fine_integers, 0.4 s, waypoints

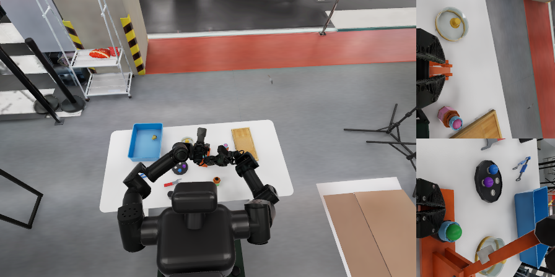R 521 -56 21, 21 82 -54, 97 -25 0, 0. L 558 -54 181, 66 -15 -73, -22 -98 0, 19. Camera -188 -29 1405, 54 -4 -84, -6 -100 1
52139,-5650,2082,-18437,-14302,-10190,0,55782,-5356,18064,28362,-3175,11125,1920

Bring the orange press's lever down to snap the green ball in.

51057,-6556,229,-18851,-14205,-9704,0,52927,-4787,15511,28049,-3255,11967,1904
